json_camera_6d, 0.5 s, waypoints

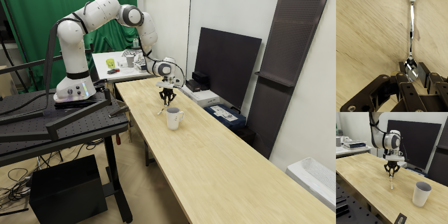R -8 -65 1467, -8 94 34, -92 -20 35, 22. Camera 685, 0 -87 -49
{"arm": {"position": [-0.008, -0.065, 1.467], "rotation": [-0.392, 0.282, -0.876, -0.917, -0.199, 0.346], "gripper": 0.022}}

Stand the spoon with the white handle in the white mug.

{"arm": {"position": [0.000, -0.193, 1.305], "rotation": [-0.216, 0.753, -0.622, -0.976, -0.186, 0.114], "gripper": 0.000}}
